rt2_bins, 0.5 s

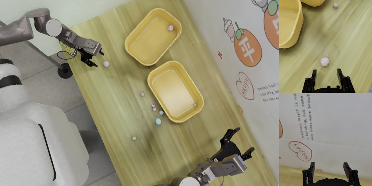R 575 -228 260, 95 15 -27, 16 -99 -1, 70. L 243 290 58, 36 -45 -82, -79 -62 0, 50. Camera 282 -42 1097, 6 12 -99, 91 -42 0

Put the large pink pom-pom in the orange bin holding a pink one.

0 128 128 128 128 128 128 0 144 112 96 129 129 129 90
